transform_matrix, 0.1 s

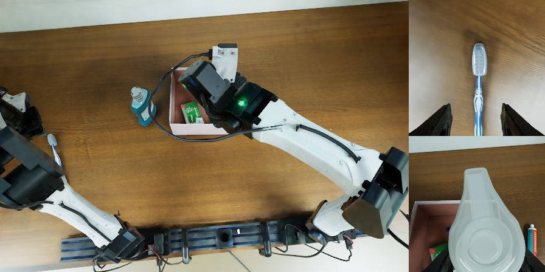R 364 -17 245, 77 -8 -63, -9 -100 2, 45. L 315 505 92, -2 0 -100, 33 -94 0, 39. Camera -3 45 865, 33 -1 -94, -8 -100 -1
right matrix: 0.627 -0.093 0.773 0.364 -0.043 -0.996 -0.084 -0.017 0.778 0.020 -0.628 0.245; gripper: 0.045
left matrix: 0.944 0.330 -0.016 0.315 0.330 -0.944 -0.003 0.505 -0.016 -0.003 -1.000 0.092; gripper: 0.039

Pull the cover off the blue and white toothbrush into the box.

right matrix: 0.632 -0.092 0.770 0.363 -0.042 -0.995 -0.085 -0.017 0.774 0.022 -0.633 0.241; gripper: 0.039
left matrix: 0.943 0.328 -0.051 0.312 0.327 -0.945 -0.027 0.497 -0.057 0.009 -0.998 0.045; gripper: 0.040
